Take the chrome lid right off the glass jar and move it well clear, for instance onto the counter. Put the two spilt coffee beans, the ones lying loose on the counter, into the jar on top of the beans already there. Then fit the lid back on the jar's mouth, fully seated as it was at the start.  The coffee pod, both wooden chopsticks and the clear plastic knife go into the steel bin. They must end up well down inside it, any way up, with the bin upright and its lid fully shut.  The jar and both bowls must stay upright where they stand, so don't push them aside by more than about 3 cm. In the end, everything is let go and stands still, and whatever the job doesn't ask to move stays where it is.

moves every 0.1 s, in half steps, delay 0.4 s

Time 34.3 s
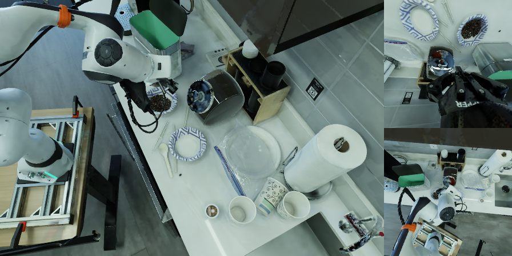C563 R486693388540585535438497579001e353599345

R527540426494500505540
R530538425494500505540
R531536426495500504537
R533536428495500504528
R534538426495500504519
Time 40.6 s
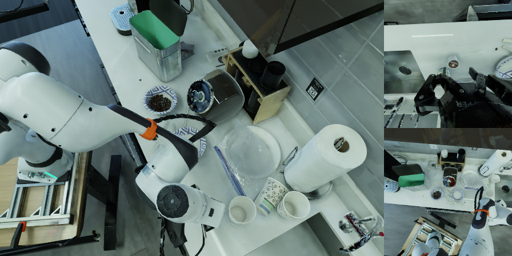C563 R513729288526596511460500592068e403614328

R533540502
R532532504504500495500
R528524503504502495500
R525522503504502495500
R525522503504502495500
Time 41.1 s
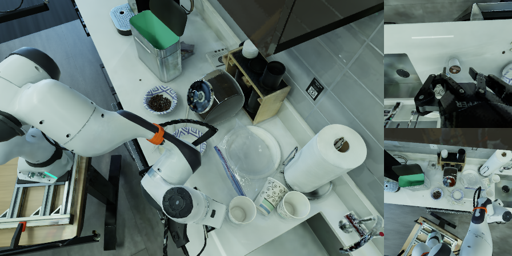C563 R515737288525596510459501591068e407616327

R524522505504502495500
R522522504504502495500
R522522504504502495500
R520518503504502495500
R520512503504502495500
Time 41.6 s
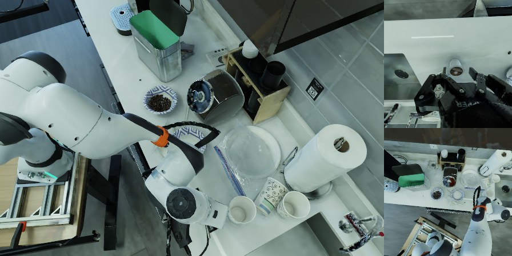C563 R516740288524596510459501591068e409618327

R519510501504502495500
R518508503505502494500
R518508503504502495500
R516508502504502495500
R514508501
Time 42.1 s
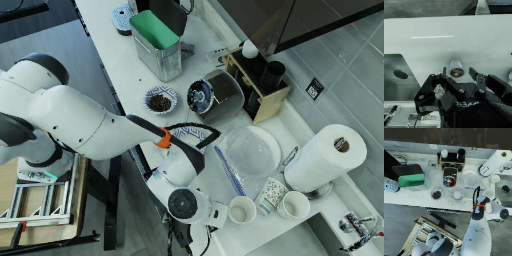C563 R517742288524596510459501591068e410619327

R510506500
R504502498
hold
hold
hold
